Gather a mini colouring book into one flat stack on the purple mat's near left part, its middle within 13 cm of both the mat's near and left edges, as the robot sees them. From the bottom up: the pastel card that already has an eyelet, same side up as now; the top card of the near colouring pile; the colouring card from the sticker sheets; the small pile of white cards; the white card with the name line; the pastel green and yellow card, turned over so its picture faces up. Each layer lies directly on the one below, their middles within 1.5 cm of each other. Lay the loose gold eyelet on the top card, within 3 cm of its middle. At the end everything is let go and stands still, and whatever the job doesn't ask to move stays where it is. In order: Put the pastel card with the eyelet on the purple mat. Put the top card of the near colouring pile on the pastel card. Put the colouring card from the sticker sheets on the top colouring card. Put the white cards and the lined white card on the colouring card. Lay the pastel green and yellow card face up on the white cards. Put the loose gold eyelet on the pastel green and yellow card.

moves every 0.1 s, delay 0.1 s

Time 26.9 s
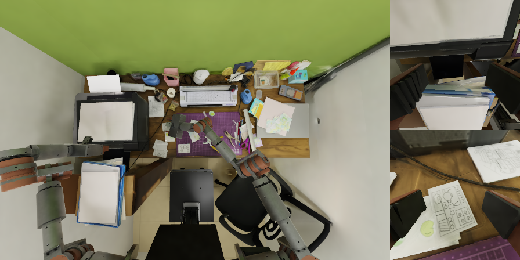C585 R456719280431571514520500598073e563662217 L386660243501600500600499497072e335639217

R499502500
R499502500
R499503499
R499503499
R500502500
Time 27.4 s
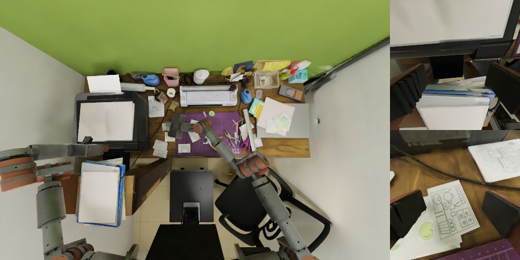C585 R455720279431571514520500598073e563662217 L386660243501600500600499497072e335639217

R500502500500499500500
R499502500
R498502499
R499502499
hold
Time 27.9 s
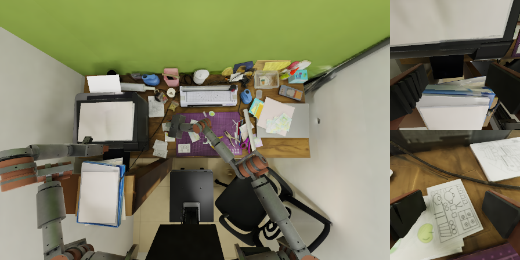C585 R455722279431571514519500598073e562662216 L386660243501600500600499497072e335639217

hold
hold
hold
R500501500
R500502500
R500502500
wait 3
